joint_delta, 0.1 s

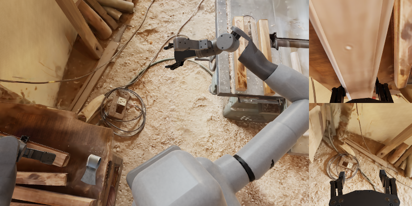R joints 85 82 -82 -102 49 19 44, 488 -248 235, 52 62 -59, 85 -41 32, 71. L joints -121 68 127 -96 19 -17 -71, 476 450 131, 30 28 -91, -68 73 0, 53. Camera 118 29 1003, 27 -16 -95, -50 -87 0

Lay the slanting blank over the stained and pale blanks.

R478442551435411453601501 L500500500500500500500460
